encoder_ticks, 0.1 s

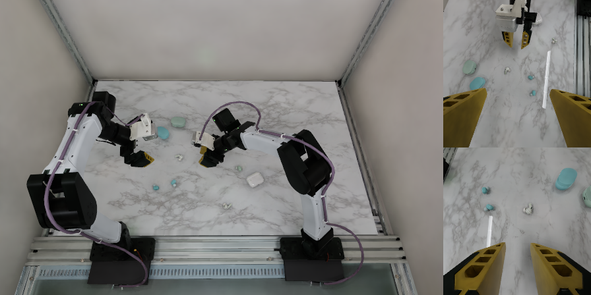R joints 39 117 78 -23 -33 -40, 315 59 61, -2 68 -74, 100 -4 -7, 39. L joints 4 88 75 -72 38 82, 285 217 187, 9 -62 -78, -99 -15 0, 94. Camera -164 1 956, 50 -1 -86, -1 -100 1
2494,3383,2937,1790,1669,1591,39,2098,3046,2901,1226,2480,2986,94

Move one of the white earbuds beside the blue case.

2513,3430,2980,1848,1702,1624,38,2098,3046,2901,1226,2480,2986,94
